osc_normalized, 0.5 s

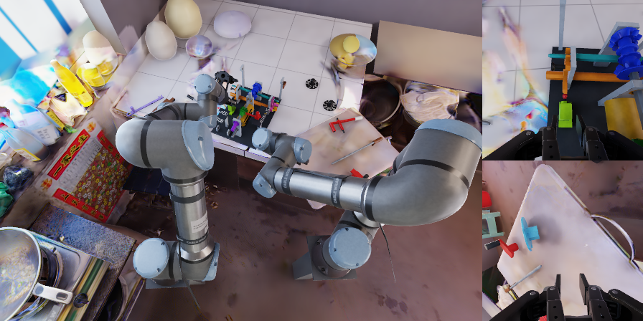R 372 -243 86, 9 -60 -79, 31 77 -55, 29. L 708 65 94, 43 -24 -87, -46 -89 2, 29. Camera -122 18 1068, 47 0 -89, -4 -100 -2

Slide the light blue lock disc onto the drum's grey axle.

[-0.155, -0.135, 0.039, -0.098, 0.188, -0.002, 0.33, 0.000, 0.000, 0.000, 0.000, 0.000, 0.000, 0.34]
